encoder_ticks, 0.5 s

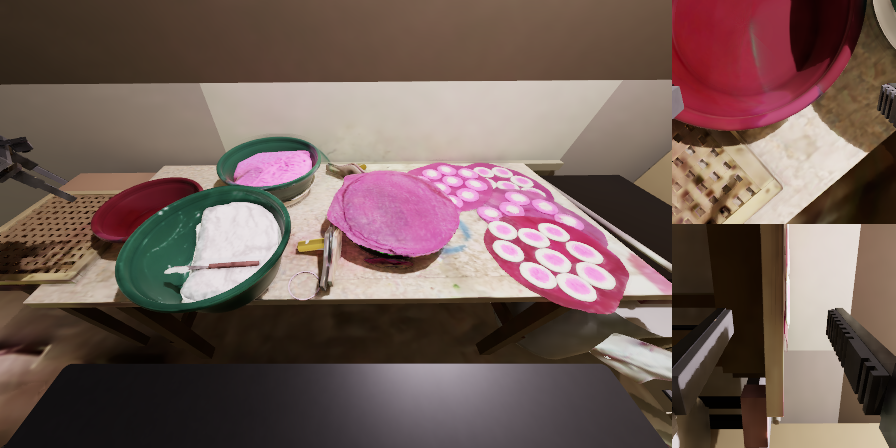R joints 30 -51 -57 -58 8 -79 -44, 205 -684 -3, 100 8 0, 0 0 100, 45. L joints -166 -45 104 -66 -57 124 38, 551 624 243, 26 -22 -94, -65 -76 0, 92. Torso joints 519. Base. Head 0 45. Camera 143 -1 537, 70 0 -71, 0 -100 0
2390,1466,1400,1386,2135,1154,1550,45,162,1532,3231,1293,1402,3464,2486,92,519,0,0,2048,2048,2559

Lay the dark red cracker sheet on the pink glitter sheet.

2390,1466,1399,1386,2135,1155,1550,45,162,1532,3231,1293,1401,3464,2485,92,519,24,1,2049,2048,2559
